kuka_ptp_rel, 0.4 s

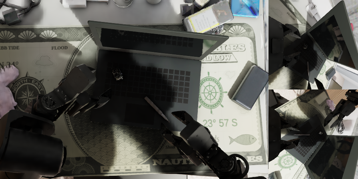R joints 27 -24 21 -155 26 76 40, 267 -111 95, 43 41 -81, 69 -72 0, 37. L joints -3 25 -26 -136 -17 82 -45, 385 88 96, 39 -45 -80, -77 -64 -1, 67. Camera 302 1 848, 7 -1 -100, 0 -100 1

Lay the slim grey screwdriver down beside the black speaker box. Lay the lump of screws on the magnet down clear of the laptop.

R: PTP_REL {A1 0.34, A2 1.35, A3 0.30, A4 0.55, A5 3.76, A6 -0.77, A7 3.04}
R: GRIP(36.2)
L: PTP_REL {A1 -1.05, A2 -1.43, A3 -2.03, A4 2.04, A5 -5.00, A6 -0.34, A7 -3.97}
L: GRIP(65.5)
